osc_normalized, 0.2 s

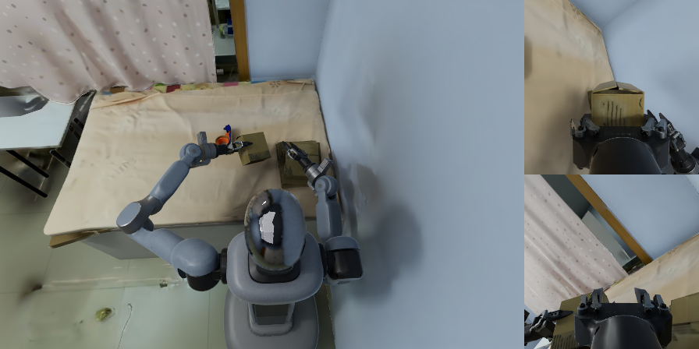R 608 -116 219, 86 50 -7, 34 -66 -67, 58. L 618 78 197, 39 -81 -43, -23 -54 81, 79. Camera -165 28 1300, 49 -1 -87, -5 -100 -1

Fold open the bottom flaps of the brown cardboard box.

[0.000, 0.000, 0.000, 0.000, 0.000, 0.000, -0.12, 0.082, -0.042, 0.013, 0.012, 0.090, 0.055, -0.28]
